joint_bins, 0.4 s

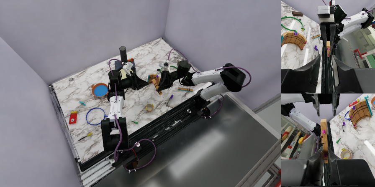R joints 23 66 21 50 -61 41, 183 -52 208, 10 99 4, 78 -5 -62, 10. L joints -26 80 51 21 68 -32, 233 16 262, -7 -100 -5, -78 2 62, 32. Camera -183 311 940, 45 -29 -85, -54 -84 0

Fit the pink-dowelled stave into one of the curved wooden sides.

128 128 128 128 128 128 0 128 128 129 125 128 129 101
